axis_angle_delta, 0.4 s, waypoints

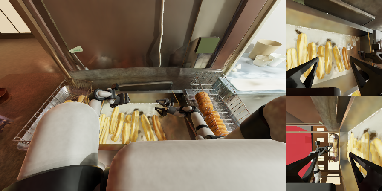R 520 -35 245, 44 90 0, -1 1 -100, 90. L 518 203 294, 48 -35 -80, -1 -92 40, 88. Base. Camera 63 63 841, 68 0 -73, -1 -100 -2

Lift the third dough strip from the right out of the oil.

right position: 0.0 0.0 0.0; rotation: 0.70 -0.71 0.04 0.1; gripper: 9.0
left position: -5.2 -10.8 -10.0; rotation: 0.17 0.95 0.26 3.1; gripper: 9.0
base: 0.0 0.0 0.0
